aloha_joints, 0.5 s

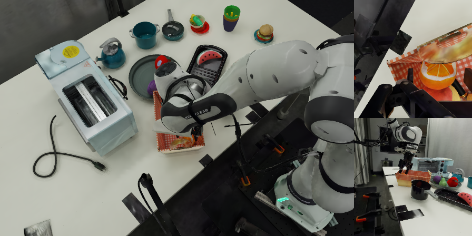R joints 28 9 -7 -133 9 126 74, 401 182 94, -30 -1 -95, 81 52 -26, 71. Camera 113 469 1059, 35 -29 -89, -65 -76 -1
[0.497, 0.160, -0.119, -2.323, 0.149, 2.196, 1.298, 0.81]

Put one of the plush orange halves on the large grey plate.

[0.494, 0.198, -0.109, -2.340, 0.167, 2.247, 1.276, 0.82]
